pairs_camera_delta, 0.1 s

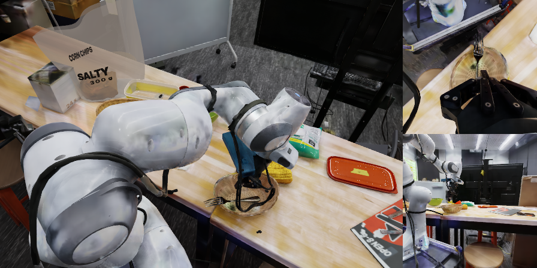R 114 156 844, -31 71 64, -28 -71 65, 0. Camera 828, 2 -69 -72

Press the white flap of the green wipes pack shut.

position x=-3 y=+1 z=-7 rotation rx=-0.9 ry=-0.5 rz=+0.6
